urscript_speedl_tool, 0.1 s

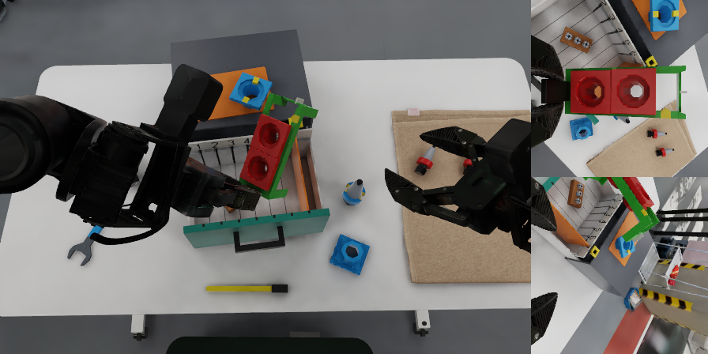R 197 556 272, -49 56 67, 74 -15 66, 71. L -38 584 224, 45 86 26, 80 -25 -54, 26. Camera 850, -1 92 39, 100 1 0

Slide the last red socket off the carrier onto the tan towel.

speedl(in_tool([0.093, -0.066, 0.018, 0.44, -0.10, -0.28]), a=5) # right
rq_move(55) # right
speedl(in_tool([-0.022, -0.017, -0.042, -0.30, -0.06, 0.49]), a=5) # left
rq_move(255) # left
